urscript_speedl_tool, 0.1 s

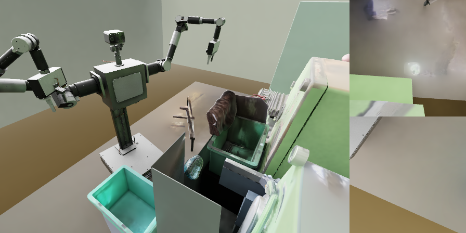R -566 424 723, 0 100 1, -10 1 -100, 82. L 294 422 1435, -12 99 7, 49 0 87, 82. Base. Head 0 4. Camera 930, 0 56 83, 100 0 0

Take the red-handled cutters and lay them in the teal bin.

speedl(in_tool([0.000, 0.000, 0.000, 0.00, 0.00, 0.00]), a=5) # right
rq_move(0) # right
speedl(in_tool([0.000, 0.000, 0.000, 0.00, 0.00, 0.00]), a=5) # left
rq_move(0) # left
set_base([0.047, 0.014, -0.05])
set_head([0.00, 0.00])
